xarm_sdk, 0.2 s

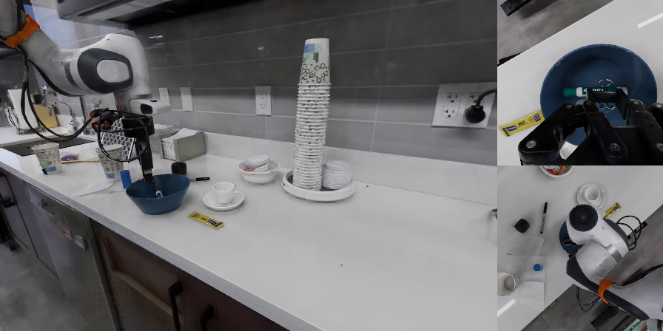R 479 51 101, -1 0 -100, 45 89 -1, 32. Camera 121 -549 347, 77 54 -33, 57 -82 -3
arm.set_servo_cartesian([478.8, 51.0, 101.5, -179.7, -0.2, 153.1])
arm.set_gripper_position(309)

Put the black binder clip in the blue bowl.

arm.set_servo_cartesian([478.7, 49.4, 70.8, -179.7, -0.1, 153.2])
arm.set_gripper_position(0)
